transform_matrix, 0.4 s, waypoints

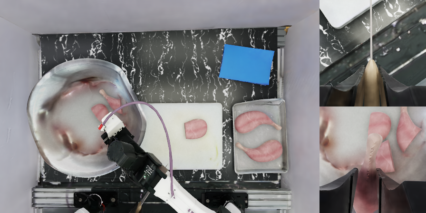R 343 184 160, 44 67 -60, 65 -70 -31, 29. L 25 90 105, 65 -42 -64, -55 -84 0, 20. Camera 455 0 852, -2 1 -100, 0 -100 -1
right matrix: 0.625 0.648 0.435 0.343 0.256 -0.697 0.670 0.184 0.737 -0.308 -0.602 0.160; gripper: 0.029
left matrix: 0.535 -0.545 0.645 0.025 -0.352 -0.838 -0.416 0.090 0.768 -0.005 -0.641 0.105; gripper: 0.020

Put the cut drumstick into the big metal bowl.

right matrix: 0.549 0.706 0.448 0.346 0.121 -0.597 0.793 0.276 0.827 -0.381 -0.413 0.176; gripper: 0.000
left gripper: 0.000
